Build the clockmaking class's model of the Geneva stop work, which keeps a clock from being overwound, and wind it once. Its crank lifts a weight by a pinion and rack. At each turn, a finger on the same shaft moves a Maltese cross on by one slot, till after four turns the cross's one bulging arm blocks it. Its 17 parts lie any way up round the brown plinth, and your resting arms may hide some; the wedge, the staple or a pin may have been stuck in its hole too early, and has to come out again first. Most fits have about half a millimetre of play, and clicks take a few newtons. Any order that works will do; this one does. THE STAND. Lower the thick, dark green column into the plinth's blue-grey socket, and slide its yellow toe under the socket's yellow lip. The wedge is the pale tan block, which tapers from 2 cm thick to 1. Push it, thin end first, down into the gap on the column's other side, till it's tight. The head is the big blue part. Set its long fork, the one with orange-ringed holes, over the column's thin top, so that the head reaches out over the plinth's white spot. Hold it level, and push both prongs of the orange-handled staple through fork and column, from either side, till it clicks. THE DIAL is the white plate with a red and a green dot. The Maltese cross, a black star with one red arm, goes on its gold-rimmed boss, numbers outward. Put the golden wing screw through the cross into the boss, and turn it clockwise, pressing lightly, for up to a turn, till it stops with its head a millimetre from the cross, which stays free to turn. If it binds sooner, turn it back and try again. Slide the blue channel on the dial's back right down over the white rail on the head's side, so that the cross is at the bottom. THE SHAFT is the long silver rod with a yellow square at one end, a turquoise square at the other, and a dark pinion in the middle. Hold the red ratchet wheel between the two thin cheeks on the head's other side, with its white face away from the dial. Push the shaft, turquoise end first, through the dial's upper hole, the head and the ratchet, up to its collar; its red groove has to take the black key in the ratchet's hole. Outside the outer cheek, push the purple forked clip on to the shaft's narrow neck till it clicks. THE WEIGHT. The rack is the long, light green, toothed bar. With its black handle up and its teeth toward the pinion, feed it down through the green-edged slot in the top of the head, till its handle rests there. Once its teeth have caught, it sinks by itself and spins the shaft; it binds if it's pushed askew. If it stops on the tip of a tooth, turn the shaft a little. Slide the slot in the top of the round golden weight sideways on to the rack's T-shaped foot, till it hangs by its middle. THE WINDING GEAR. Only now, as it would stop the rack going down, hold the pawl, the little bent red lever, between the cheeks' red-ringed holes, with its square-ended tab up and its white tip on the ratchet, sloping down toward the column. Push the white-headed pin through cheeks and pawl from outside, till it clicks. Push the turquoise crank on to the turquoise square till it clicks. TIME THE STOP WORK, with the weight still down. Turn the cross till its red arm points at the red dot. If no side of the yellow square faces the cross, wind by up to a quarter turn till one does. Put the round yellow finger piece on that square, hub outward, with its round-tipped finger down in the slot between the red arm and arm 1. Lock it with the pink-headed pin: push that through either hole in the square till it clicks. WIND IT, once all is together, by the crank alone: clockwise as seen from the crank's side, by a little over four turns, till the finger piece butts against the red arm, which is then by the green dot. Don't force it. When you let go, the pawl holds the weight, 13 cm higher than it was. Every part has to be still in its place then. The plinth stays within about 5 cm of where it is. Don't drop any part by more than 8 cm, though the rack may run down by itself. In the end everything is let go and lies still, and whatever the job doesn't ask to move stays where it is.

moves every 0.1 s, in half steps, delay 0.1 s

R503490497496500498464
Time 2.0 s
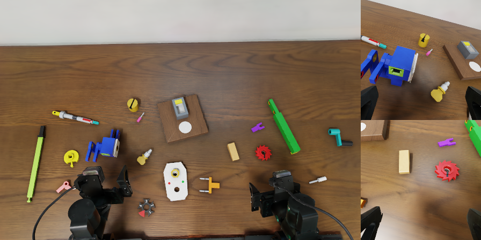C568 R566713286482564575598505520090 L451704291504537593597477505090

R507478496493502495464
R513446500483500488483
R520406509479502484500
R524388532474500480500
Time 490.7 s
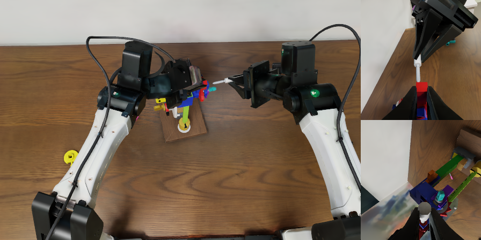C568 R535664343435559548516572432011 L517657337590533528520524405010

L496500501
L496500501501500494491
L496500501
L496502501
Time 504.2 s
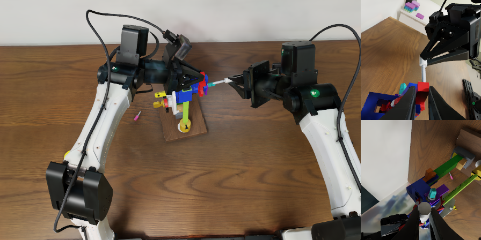C568 R534664343435559548516572432011 L516659342595530512524460412013

L499498498501498502490
L500498497507498502490
L502498496510498502490
L502498493513498503490
L502498493517498505490
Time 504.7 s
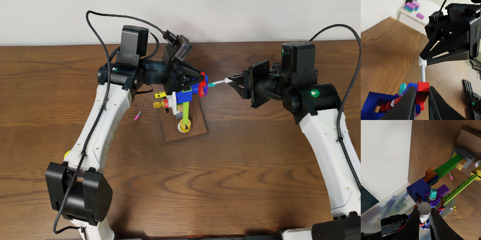C568 R534664343435559548516572432011 L516659342595530512524460412013

L502496493519500505490
L502496496522500505490
L502494496525500505490
L502494496528500506490
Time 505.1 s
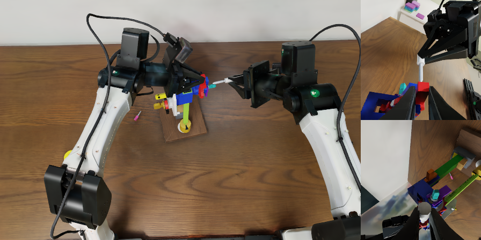C568 R534664343435559548516572432011 L516659341595530513524461411013

L502492496531500506490
L502492496533502506490
L503490495538502508490
L505490496540502508490
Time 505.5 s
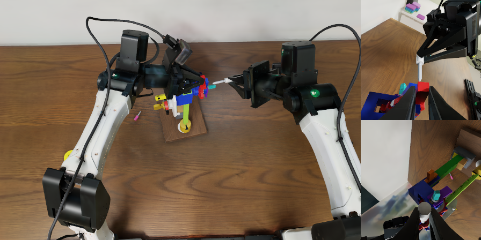C568 R534664343435559548516572432011 L516659340595529514525462411013

L505490496543502509490
L503490497546502509490
L503490497547504510490
L504490499549504512490
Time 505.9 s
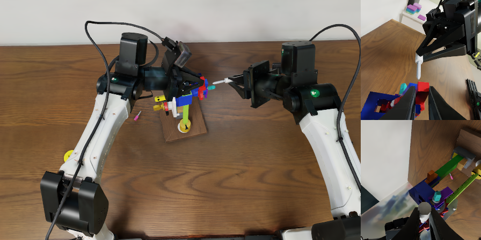C568 R534664343435559548516572432011 L515660339594529516526464410013

L506488498553504511490
L506488498556504511490
L505488496557506513490
L506486498557506513490
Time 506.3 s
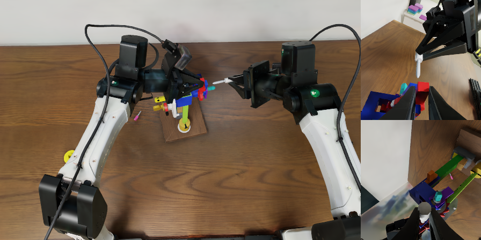C568 R534664343435559548516572432011 L516660338594529517527468409013

L506484498560506513490
L504484499563506513490
L506484498565508514490
L504482499565508514490
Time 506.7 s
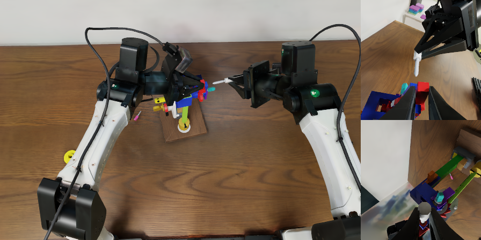C568 R534664343435559548516572432011 L516660338594530519528471409013

L507482499568508514490
L507482499563508513490
L507482499560510513490
L507482499557510513490
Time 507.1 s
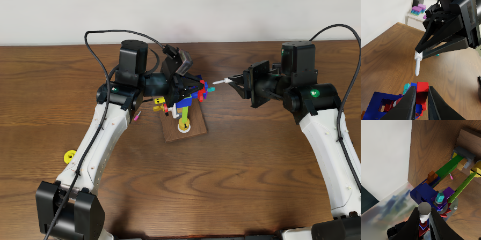C568 R534664343435559548516572432011 L515661338593530522529476407012

L507482499556510511490
L507482499556510511490
L507482499552510509490
L506482498546512509490
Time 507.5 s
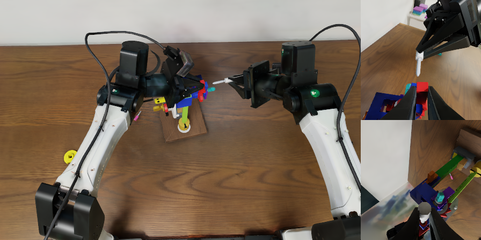C568 R534664343435559548516572432011 L516661338592531524530481407011

L503482497542512507490
L502482499538512505490
L502484499533510506490
L500484497529510504490
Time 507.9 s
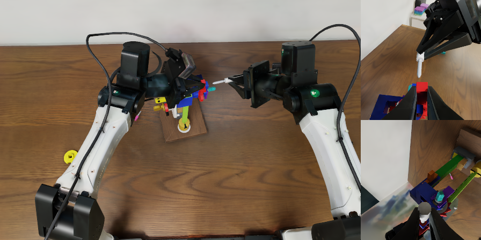C568 R534664343435559548516572432011 L516660338592531525530490405010

L500484497524508504490
L500484497520506502490
L500486497516506500490
L500486497511504501490
